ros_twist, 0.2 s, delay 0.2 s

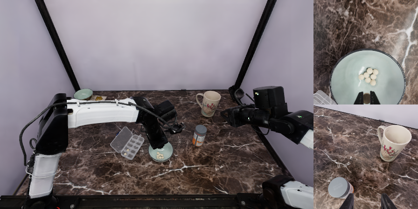R 278 -291 218, 76 31 -57, 37 -93 -1, 37. L 210 -13 91, 10 -23 -97, -93 -36 -1, 10. Camera -176 -1 655, 76 0 -65, 0 -100 -1

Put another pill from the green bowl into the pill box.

right_twist: {linear: {x: 0.000, y: 0.000, z: 0.000}, angular: {x: 0.00, y: 0.00, z: 0.00}}
right_gripper: {position: 0.036}
left_twist: {linear: {x: 0.002, y: 0.002, z: -0.003}, angular: {x: -0.01, y: 0.01, z: 0.01}}
left_gripper: {position: 0.007}
